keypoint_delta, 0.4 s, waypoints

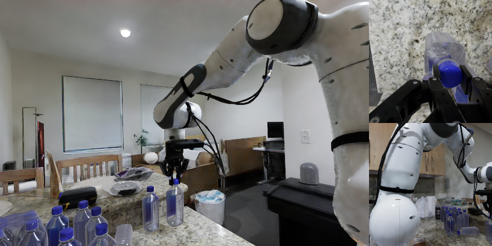R -47 232 740, -2 100 -1, -81 -2 -58, 30. Camera 440, 0 -1 100, 100 3 0

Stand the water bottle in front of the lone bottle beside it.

R473526569482498484531501519
